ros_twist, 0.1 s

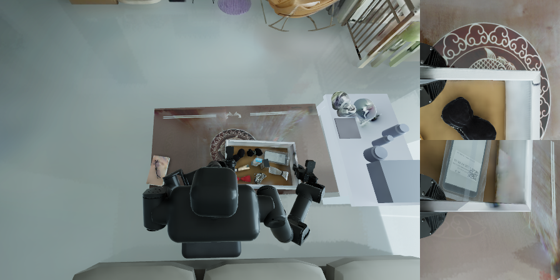R 271 -609 104, 63 -3 -77, -5 -100 -1, 12. L 318 -120 109, 42 -2 -91, -5 -100 0, 12. Camera 7 22 1412, 34 -2 -94, -2 -100 1

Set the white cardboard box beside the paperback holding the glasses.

right_twist: {linear: {x: -0.004, y: -0.001, z: -0.003}, angular: {x: 0.00, y: 0.00, z: 0.00}}
right_gripper: {position: 0.000}
left_twist: {linear: {x: 0.000, y: 0.000, z: -0.004}, angular: {x: 0.00, y: 0.00, z: 0.00}}
left_gripper: {position: 0.000}
